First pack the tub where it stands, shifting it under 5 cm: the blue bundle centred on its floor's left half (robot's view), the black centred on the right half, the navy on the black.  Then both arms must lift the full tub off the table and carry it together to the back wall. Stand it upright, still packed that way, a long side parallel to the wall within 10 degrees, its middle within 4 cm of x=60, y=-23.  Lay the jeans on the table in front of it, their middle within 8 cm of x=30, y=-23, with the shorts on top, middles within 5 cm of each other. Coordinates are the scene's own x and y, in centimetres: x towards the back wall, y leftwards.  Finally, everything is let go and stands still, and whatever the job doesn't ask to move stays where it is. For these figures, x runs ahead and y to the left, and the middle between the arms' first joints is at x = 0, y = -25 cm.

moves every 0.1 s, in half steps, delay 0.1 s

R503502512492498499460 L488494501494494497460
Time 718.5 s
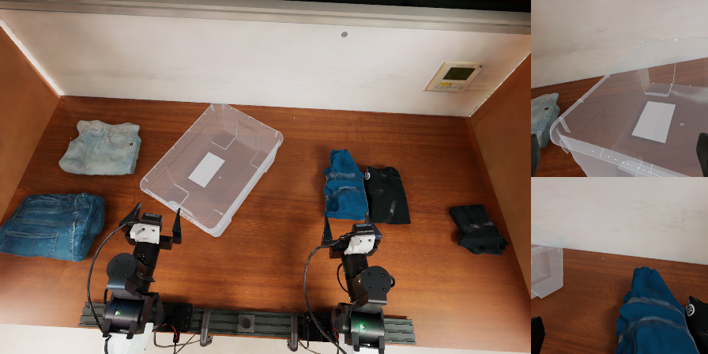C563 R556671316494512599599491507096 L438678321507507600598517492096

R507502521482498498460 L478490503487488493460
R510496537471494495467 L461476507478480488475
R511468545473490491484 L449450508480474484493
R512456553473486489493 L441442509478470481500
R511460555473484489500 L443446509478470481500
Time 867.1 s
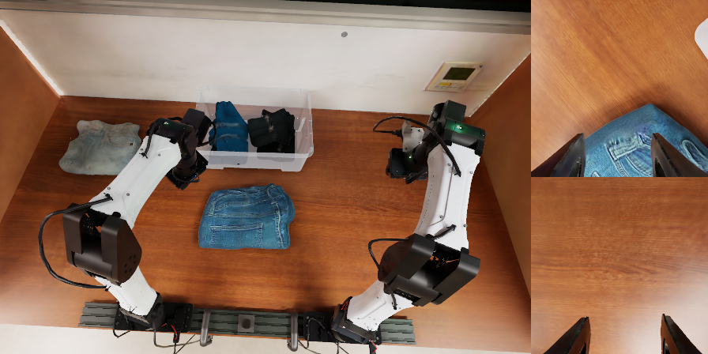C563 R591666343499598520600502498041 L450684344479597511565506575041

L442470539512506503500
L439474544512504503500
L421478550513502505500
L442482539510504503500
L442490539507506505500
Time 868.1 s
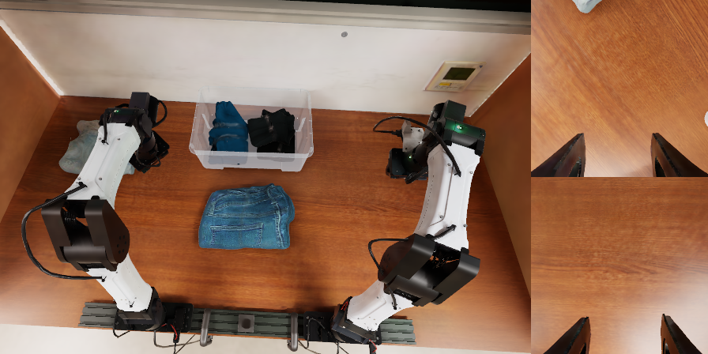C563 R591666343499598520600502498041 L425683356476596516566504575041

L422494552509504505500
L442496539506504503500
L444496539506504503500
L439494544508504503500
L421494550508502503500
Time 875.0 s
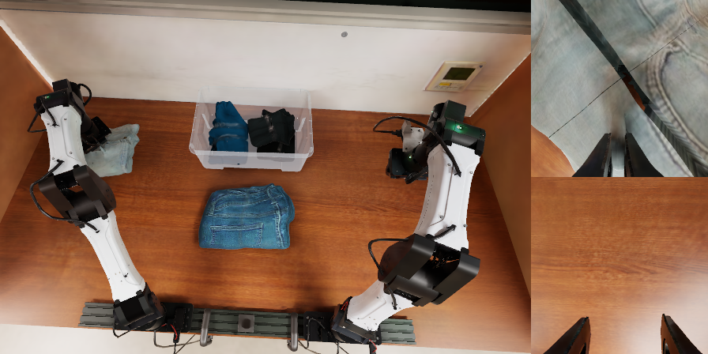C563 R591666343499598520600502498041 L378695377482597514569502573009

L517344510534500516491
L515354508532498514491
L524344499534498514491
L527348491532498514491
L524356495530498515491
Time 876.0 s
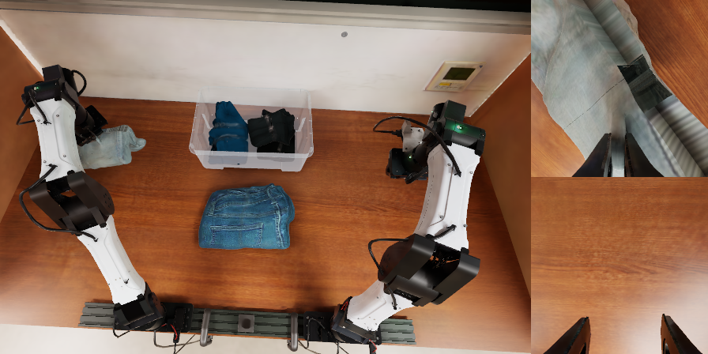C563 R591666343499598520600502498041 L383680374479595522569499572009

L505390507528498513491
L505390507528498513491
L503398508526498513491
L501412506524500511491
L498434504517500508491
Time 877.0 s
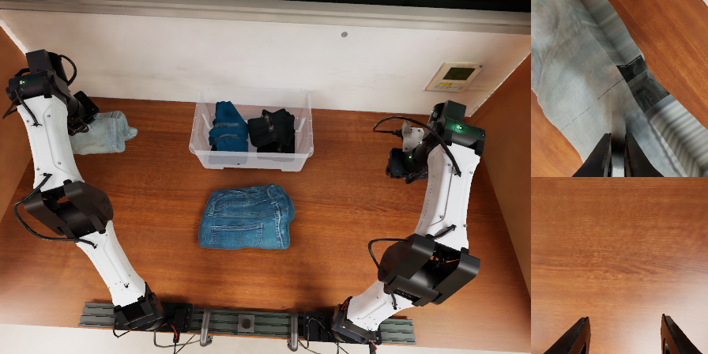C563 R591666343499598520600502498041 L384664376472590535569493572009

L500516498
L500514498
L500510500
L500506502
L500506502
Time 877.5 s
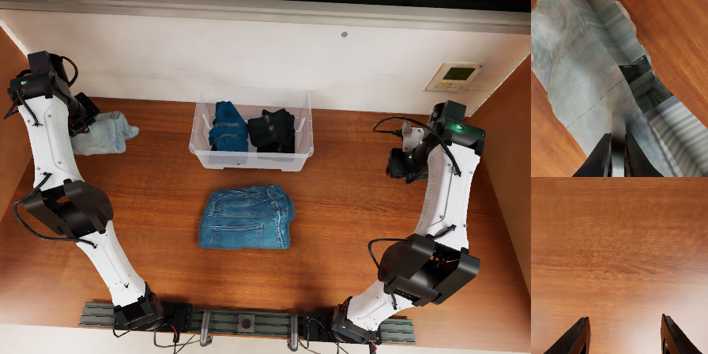C563 R591666343499598520600502498041 L384665375473590533569494572009

L500504500
L500504502
L500504502
L500504500
L500504500
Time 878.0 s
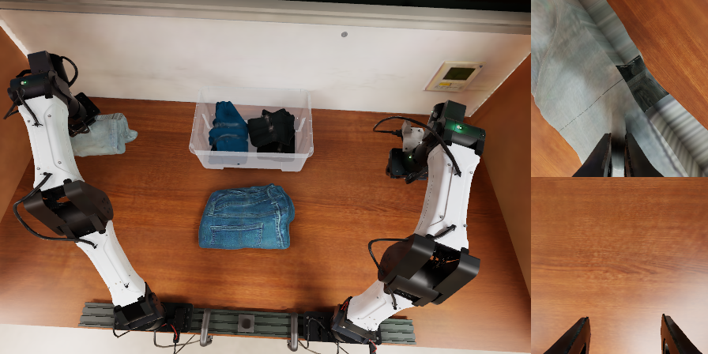C563 R591666343499598520600502498041 L384665375473590533569494572009

L500504500
L500504500
L500504500
L500504500
L500504502
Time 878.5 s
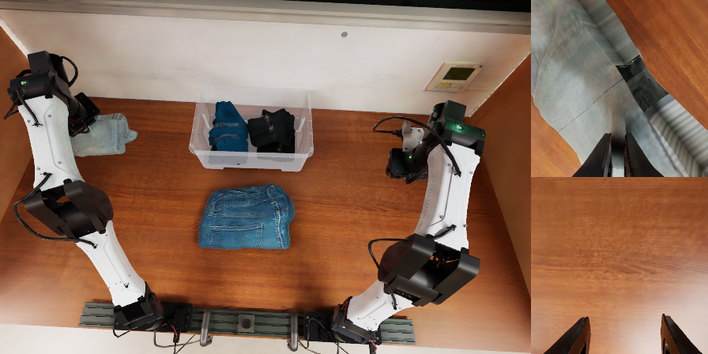C563 R591666343499598520600502498041 L384665375473590533569494572009

L500504500
hold
L500504500
hold
hold
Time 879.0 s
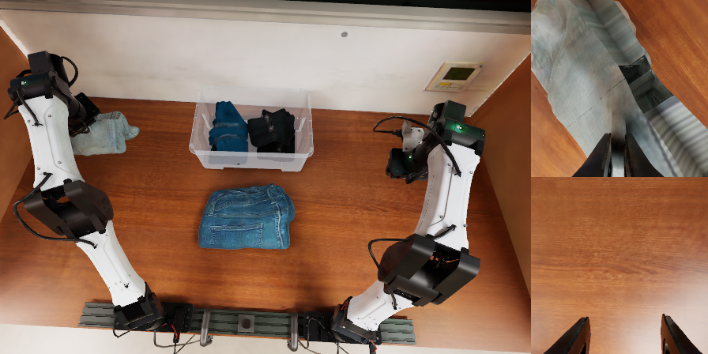C563 R591666343499598520600502498041 L384666375473590533569494572009

hold
hold
hold
hold
hold
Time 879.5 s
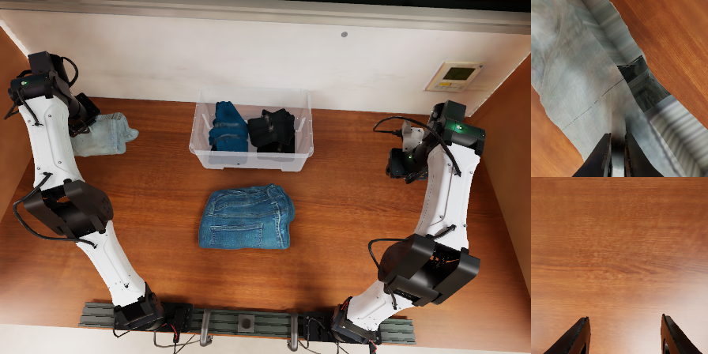C563 R591666343499598520600502498041 L384666375473590533569494572009

hold
hold
hold
hold
hold
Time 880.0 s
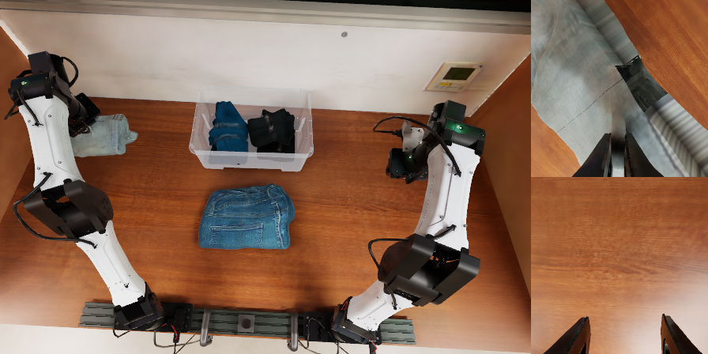C563 R591666343499598520600502498041 L384666376473590533569494572009

hold
hold
hold
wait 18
L520494481500500498491
L540490463500500496491
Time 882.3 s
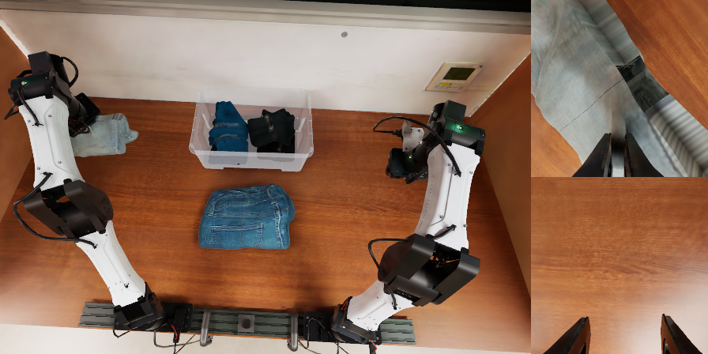C563 R591666343499598520600502498041 L384667376473591533569494572009

L562472442501500494491
L571438439510502497491
L573420439514500498491
L553432455514500498491
L553450457512500497491
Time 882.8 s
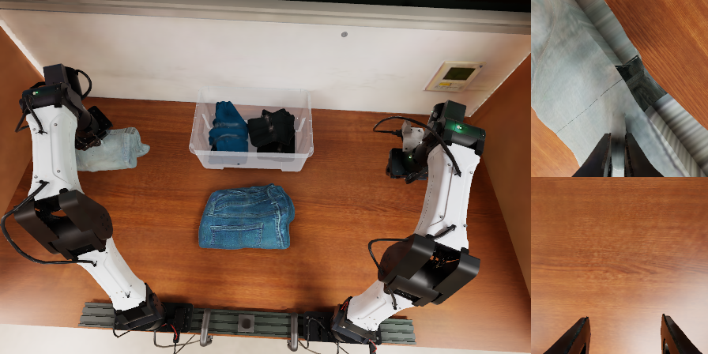C563 R591666343499598520600502498041 L396665364477593530570494572009

L559466451505500495491
L571466441505500493491
L557460455507500495491
L557456455507498493491
L563462452505498493491
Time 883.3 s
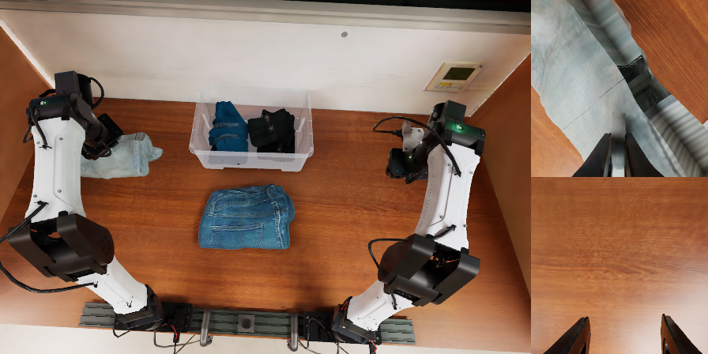C563 R591666343499598520600502498041 L406662356480593531570492571009

L578468444503500492491
L561470456505500493491
L562470462505498493491
L568474462505496493491
L583476456503498492491
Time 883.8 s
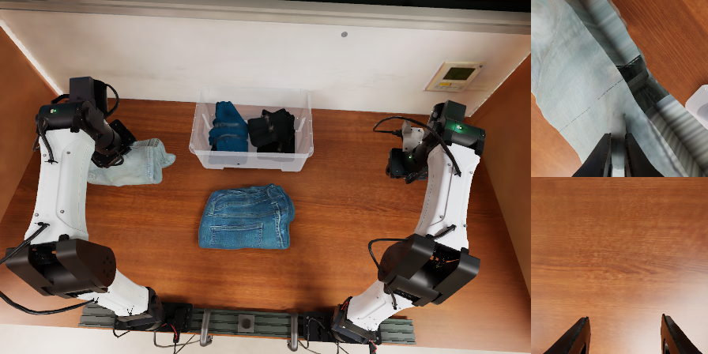C563 R591666343499598520600502498041 L420660348484594530571490570009

L560476463503496496491
L557476469503494496491
L563480472503494496491
L579482468501496494491
L559482473502494496491
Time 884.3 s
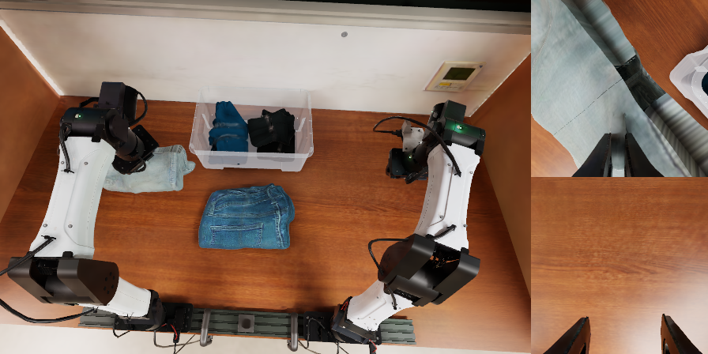C563 R591666343499598520600502498041 L436658344488595530572488568009

L558480477503494496491
L563480484503494496491
L577478485503494494491
L557478491505494495491
L559478503505492495491
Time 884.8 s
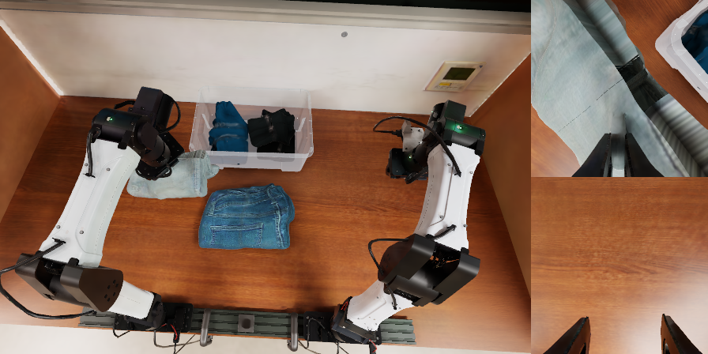C563 R591666343499598520600502498041 L450658340492596528572486568009

L565482506503492496491
L582484508503494494491
L559488505503494496491
L559486505503494496491
L565484506503494496491
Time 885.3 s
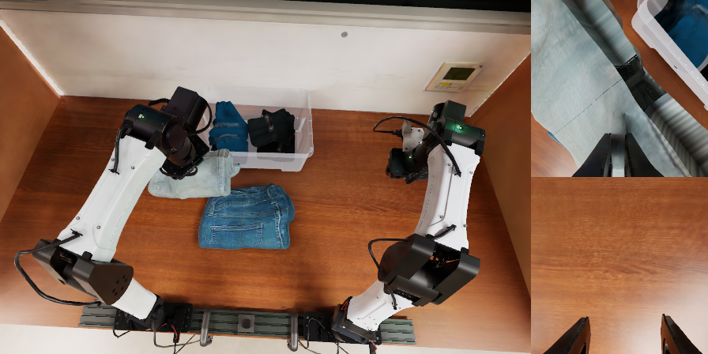C563 R591666343499598520600502498041 L464657341494596528572484568009

L582484508503496494491
L559488505502494496491
L559488505502494496491
L567486504502494496491
L583486506503496494491
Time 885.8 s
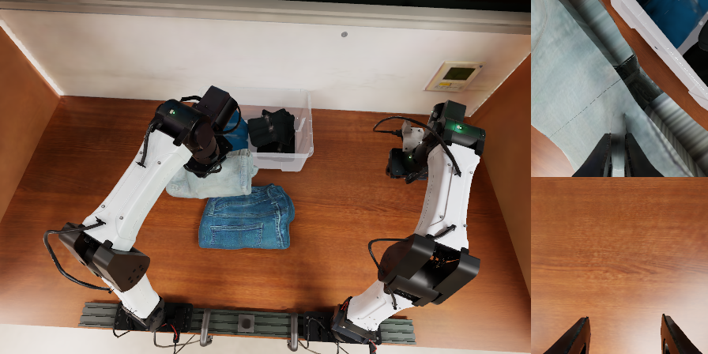C563 R591666343499598520600502498041 L479657342497596528572483568009

L563490505501496494491
L561492505501494494491
L567492504503494494491
L585494502503498492491
L562496499501498494491
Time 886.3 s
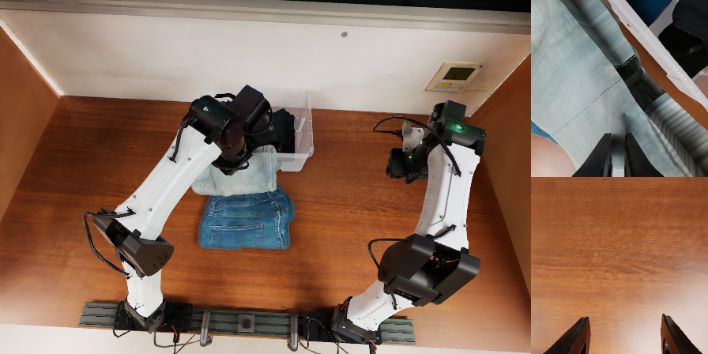C563 R591666343499598520600502498041 L495657343501596528571480567009

L548518500498496498491
L542536501492496501491
L534534500492496503491
L522550497489498507491
L509558493485498510491
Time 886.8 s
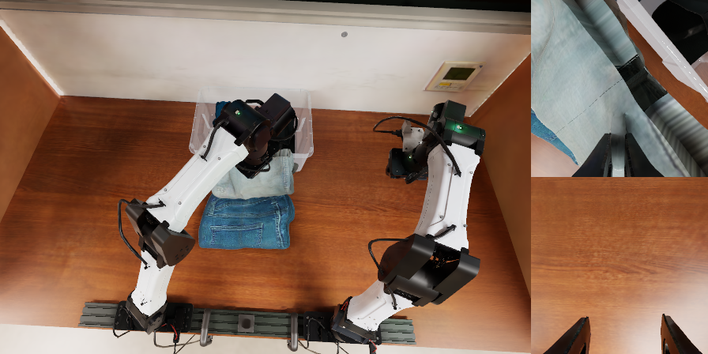C563 R591666343499598520600502498041 L503665344498597523571485569009

L503548494489498507491
L501550476487498508491
L499548458487498508491
L499534438489500507491
L499510428492500503491
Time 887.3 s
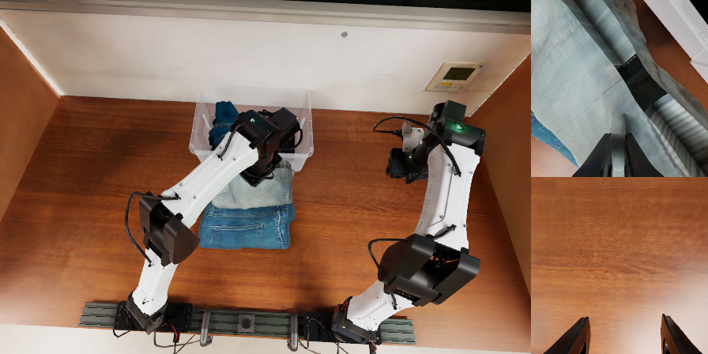C563 R591666343499598520600502498041 L503679340490599514572497570009

L495488424
L495482428500496496491
L495488424498496498491
L495498424494496501491
L497508424492496501491
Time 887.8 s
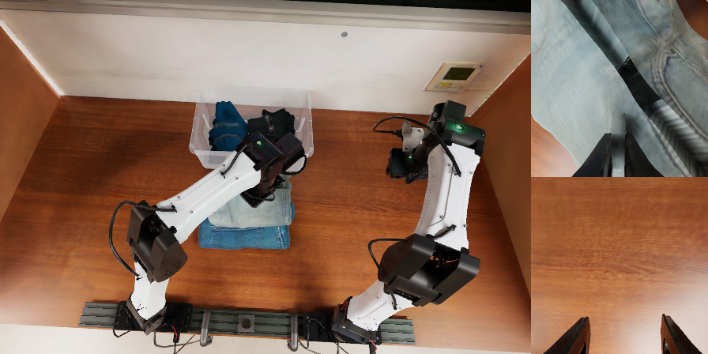C563 R591666343499598520600502498041 L502681327488598513573500568009

L495512426492494501491
L498520446494494499491
L498528466494494497491
L496518480496494497491
L492516485496496498491
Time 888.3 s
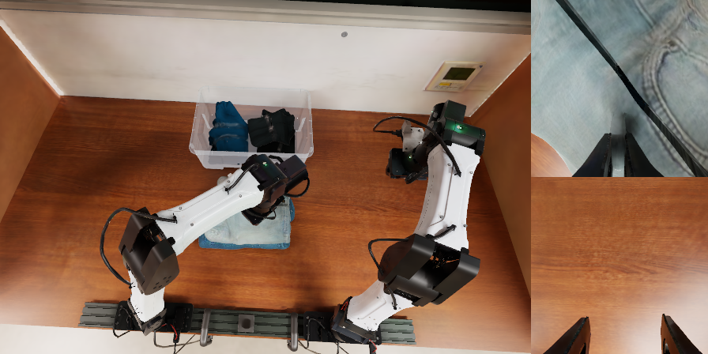C563 R591666343499598520600502498041 L503687320487598511573502569009

L495514491496496498491
L495516493
L495512493
L493512491494496499491
L495514493
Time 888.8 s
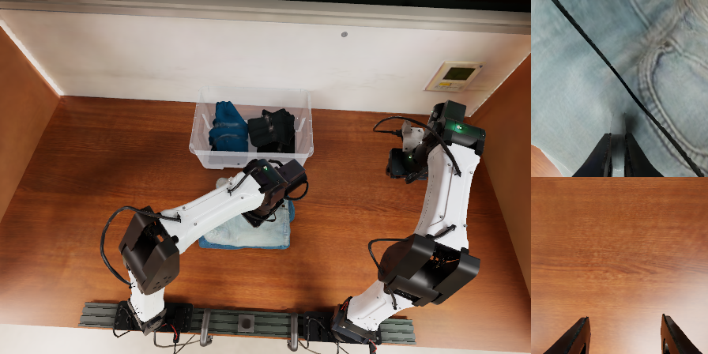C563 R591666343499598520600502498041 L503691320487599511572501569009

L495516493
L493518495
L494520497
L492518497
L491514495
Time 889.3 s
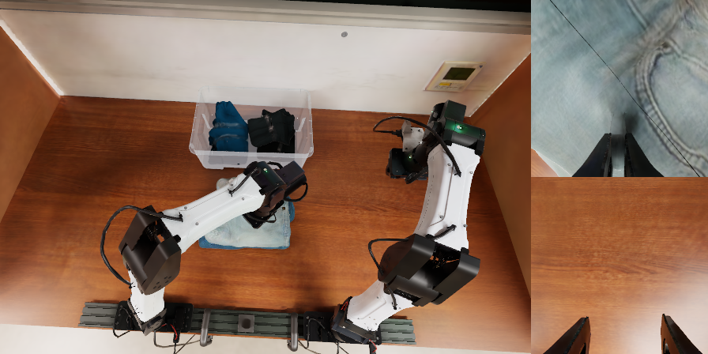C563 R591666343499598520600502498041 L504693320488599512572500569009

L491510495494498503491
L491508493494498503491
L491508495494498503491
L491510493494498503491
L491508495
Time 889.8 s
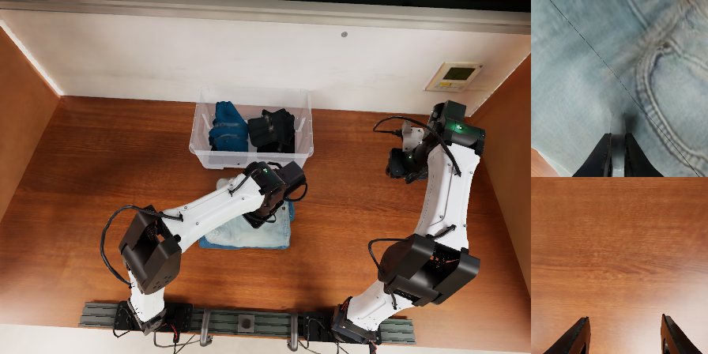C563 R591666343499598520600502498041 L503693320489599511572500569009

L493508495
L496506497
L498506498
L498504498
L498504498
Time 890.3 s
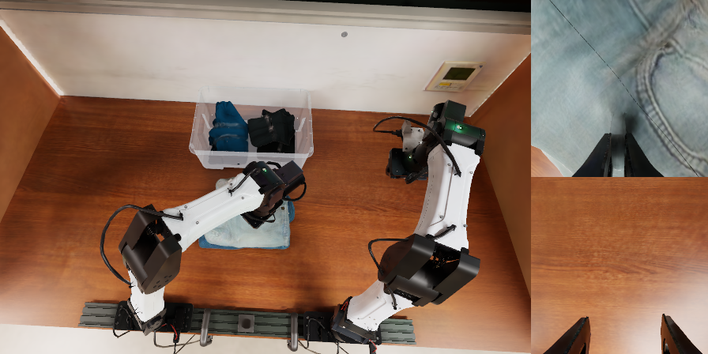C563 R591666343499598520600502498041 L503694320488599510572501570009

hold
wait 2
L500502498500500500533
L500502498500500500533
L500500500500500500522
hold
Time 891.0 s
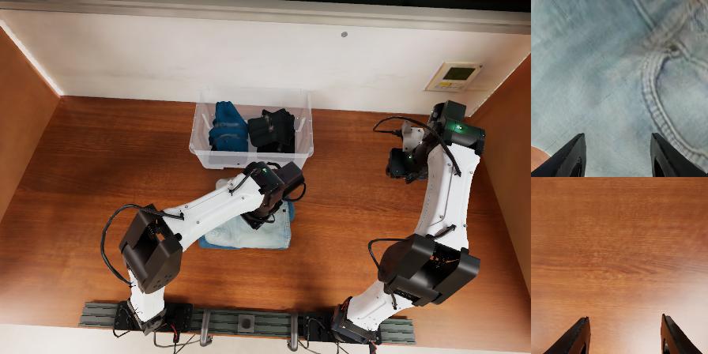C563 R591666343499598520600502498041 L503694319488599509572502570041

hold
hold
L500470502
L500440502
L475410511506508497500
L452398520509516493500
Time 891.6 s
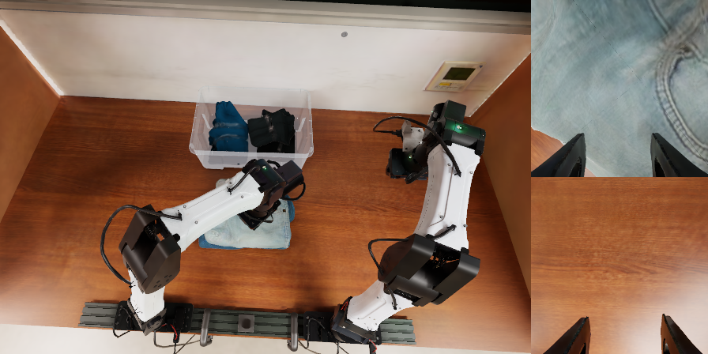C563 R591666343499598520600502498041 L500690318485599506571507570041

L428410519509522493500
L426418519513526490500
L421438512511530495500
L438464503506526501500
L436468504506528503500
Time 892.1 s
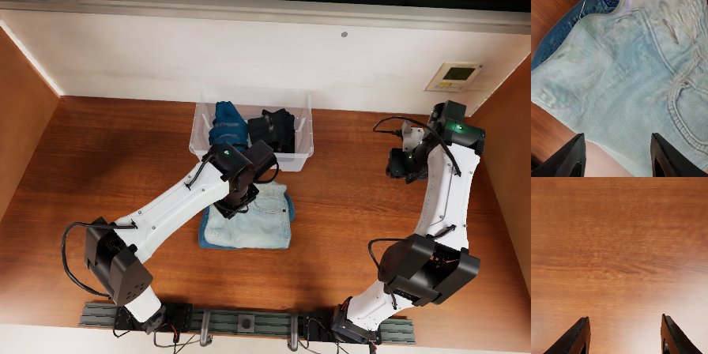C563 R591666343499598520600502498041 L485677321489599510577502564041

L430468504506530503500
L414460506508530503500
L434462506510526501500
L434464504508528503500
L428466503506530503500
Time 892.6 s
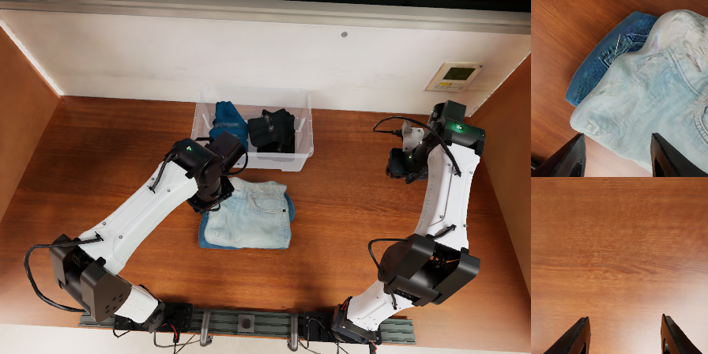C563 R591666343499598520600502498041 L472673322490599513584501555041

L416464504506530503500
L437466499506528503500
L441468499506528501500
L441472499506528501500
L437472499506528501500
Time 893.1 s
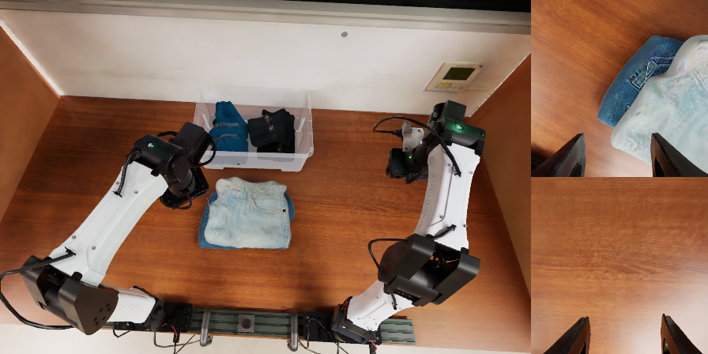C563 R591666343499598520600502498041 L456669324490598516588502547041

L449472496504528502500
L463476494504524502500
L471478495504522500500
L477478497506518499500
L479478496506516499500
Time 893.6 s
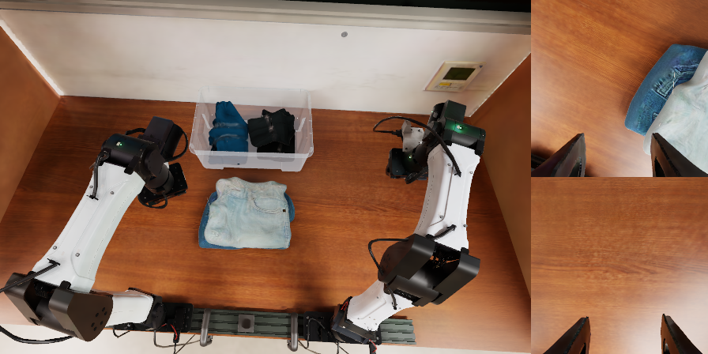C563 R591666343499598520600502498041 L447667323490598516592503538041

L484478498506514499500
L486478498506514499500
L486476498508512499500
L486474500508512499500
L490474499508510499500
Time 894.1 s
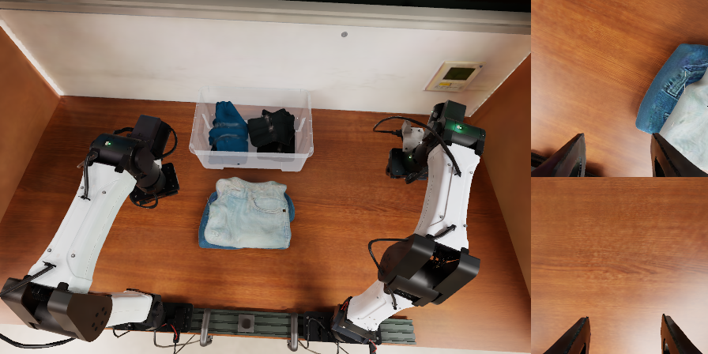C563 R591666343499598520600502498041 L443666323490598516594504535041

L496476500510510499500
L500476502510508497500
L502476502510506497500
L502476502510506497500
L502476502510506499500
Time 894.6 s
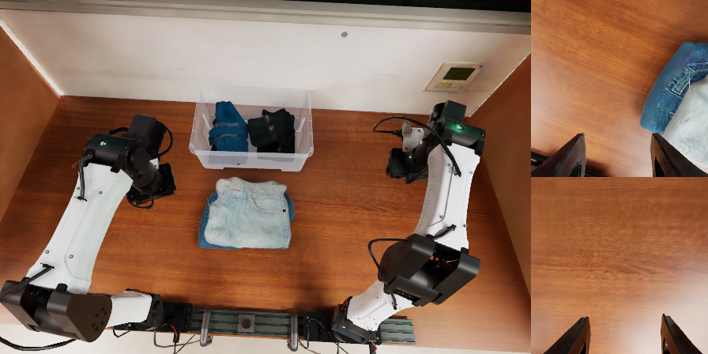C563 R591666343499598520600502498041 L442666323491598516595504532041

L502478502510504499500
L500484504506502499500
L500492504
hold
hold
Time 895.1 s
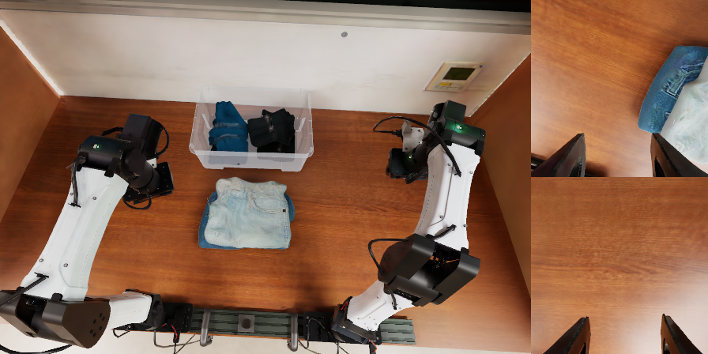C563 R591666343499598520600502498041 L442663323492598520595502531041

hold
hold
hold
hold
hold
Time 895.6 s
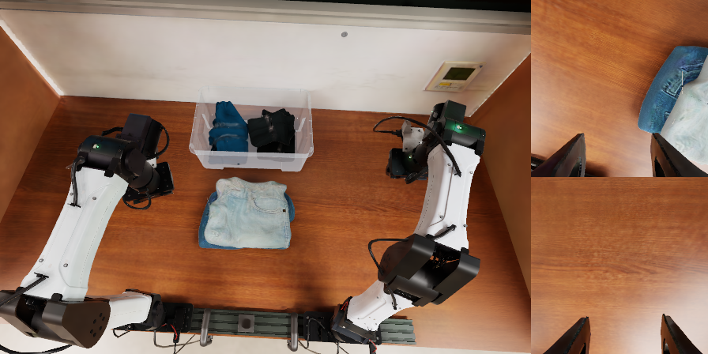C563 R591666343499598520600502498041 L442663323492598520595502531041

hold
hold
hold
hold
hold
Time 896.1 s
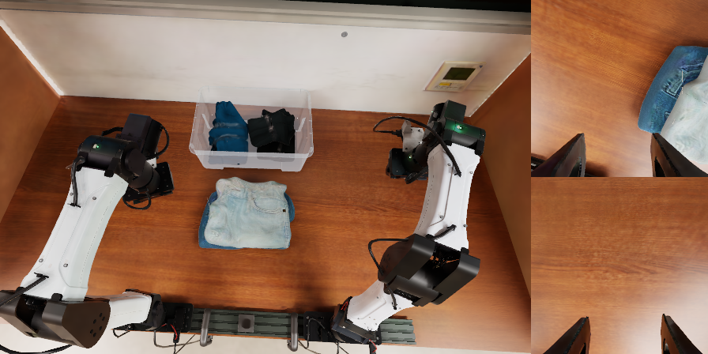C563 R591666343499598520600502498041 L442663323492598520595502531041

hold
hold
hold
hold
hold
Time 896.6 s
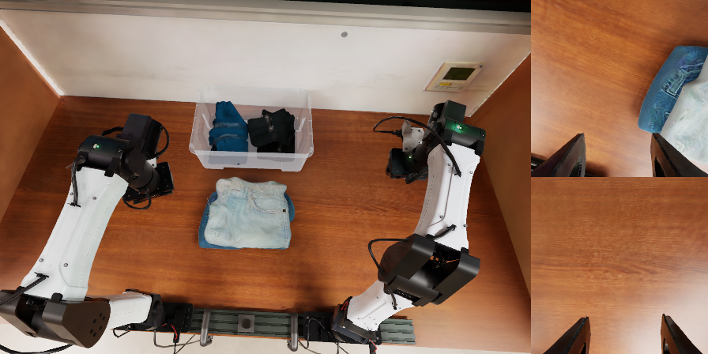C563 R591666343499598520600502498041 L442663323492598520595502531041

done
